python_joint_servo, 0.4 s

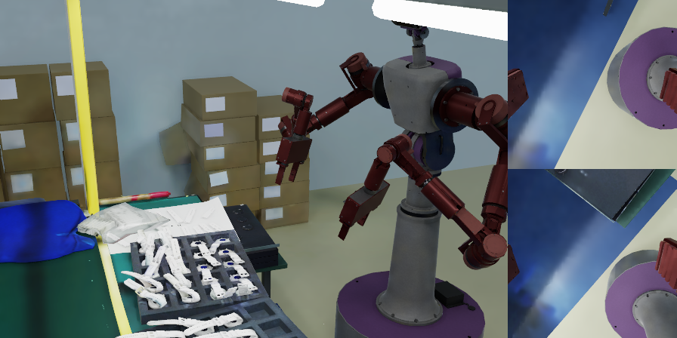R joints 156 -72 -123 -111 43 130 104, 445 -210 92, 27 -3 -96, -79 -58 -20, 92. L joints 39 65 -50 -118 -61 102 0, 420 223 85, 7 -39 -92, -90 -43 11, 92. Base. Camera 1284 1605 861, -34 -87 -34, -93 37 0
right.servo_j([2.721, -1.259, -2.155, -1.938, 0.754, 2.278, 1.815])
right.gripper.move(0.092)
left.servo_j([0.689, 1.131, -0.879, -2.053, -1.067, 1.788, 0.005])
left.gripper.move(0.092)
base.move(0.000, 0.000, 0.000)

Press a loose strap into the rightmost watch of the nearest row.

right.servo_j([2.758, -1.440, -2.202, -1.865, 0.499, 2.320, 1.969])
left.servo_j([0.654, 1.192, -0.890, -1.975, -1.119, 1.697, 0.287])
